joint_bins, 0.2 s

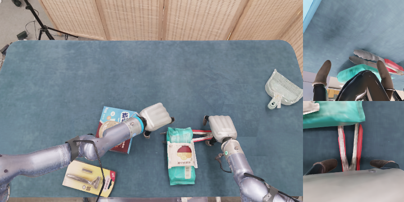R joints 29 -92 32 -99 -25 51 -67, 408 -227 30, -1 37 -93, 100 4 0, 61, tips -8 83 130, -21 135 144, -23 82 89, -39 73 79, -55 74 71. L joints -64 -98 -26 -71 49 9 52, 417 -34 60, -36 -24 -90, 56 -83 0, 89, tips 29 69 136, 43 147 142, 34 79 81, 48 76 68, 58 78 49. Camera 213 0 831, 38 -1 -92, 0 -100 1

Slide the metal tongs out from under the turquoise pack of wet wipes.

128 125 127 132 125 126 130 157 128 128 128 128 128 128 128 128 128 128 128 128 128 128 128 127 127 129 128 127 130 128 255 128 128 128 128 128 128 128 128 128 128 128 128 128 128 128
